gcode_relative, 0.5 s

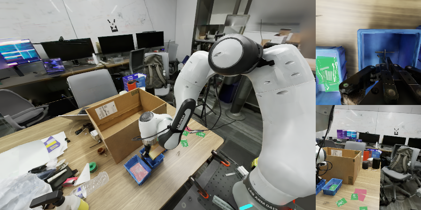R 466 201 34, -1 0 -100, -5 100 0, 3. Camera 99 395 738, 65 -47 -59, -62 -79 -5

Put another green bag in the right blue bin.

G91 G1 X1.5 Y-15.8 Z65.4 A-1.3 B-0.4 C2.8 S64.3
